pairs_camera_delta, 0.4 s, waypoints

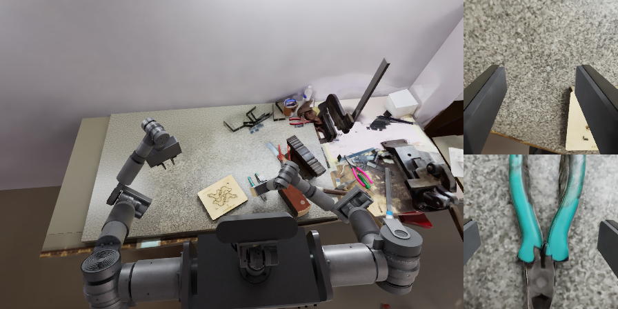R 147 163 1295, -16 17 97, 90 -37 21, 64. L -295 48 1201, 3 53 85, 85 -46 25, 37. Camera 1246, -2 -53 -85

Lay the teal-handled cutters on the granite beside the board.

R: position x=+5 y=+22 z=+38 rotation rx=+0.2 ry=-0.3 rz=-0.3 | L: position x=+0 y=+0 z=+0 rotation rx=-0.2 ry=-0.4 rz=-0.4 grip=-1
